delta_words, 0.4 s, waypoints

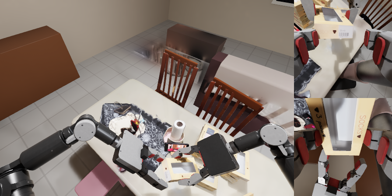R 155 747 196, -68 73 -10, 13 -1 -99, 88. L 77 716 174, 72 66 -24, -5 -29 -96, 106. Base. Camera 1048, 0 75 66, 100 0 0

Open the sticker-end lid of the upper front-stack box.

R right 0 tipaway 0 close 1 L left 12 up 20 near 2 B500500500
